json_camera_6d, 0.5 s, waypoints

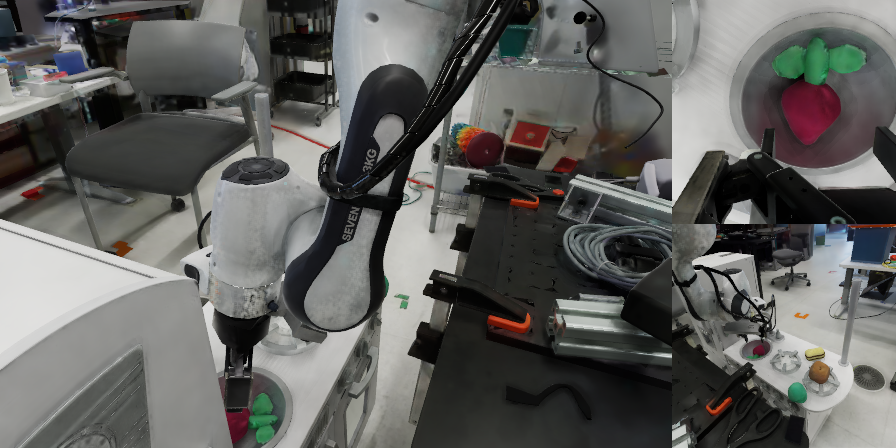R -144 232 646, -17 85 50, 15 53 -83, 74. Camera 598, 0 -84 -54
{"arm": {"position": [-0.144, 0.232, 0.646], "rotation": [0.973, 0.068, 0.222, 0.153, 0.530, -0.834], "gripper": 0.074}}

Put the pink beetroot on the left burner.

{"arm": {"position": [-0.161, 0.305, 0.690], "rotation": [0.980, 0.095, 0.176, 0.100, 0.529, -0.843], "gripper": 0.074}}
